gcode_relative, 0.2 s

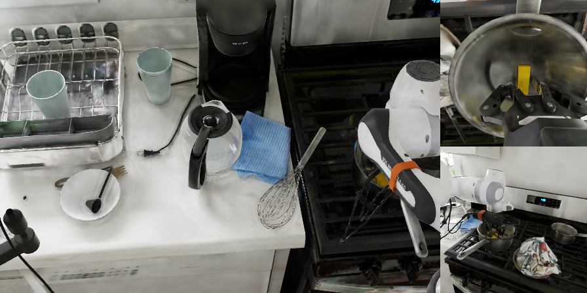R 545 -289 60, 0 0 -100, -12 99 0, 50. Camera -202 42 1183, 58 4 -82, 7 -100 0

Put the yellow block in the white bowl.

G91 G1 X-0.6 Y0.4 Z0.4 A0.0 B0.0 C0.0 S49.7
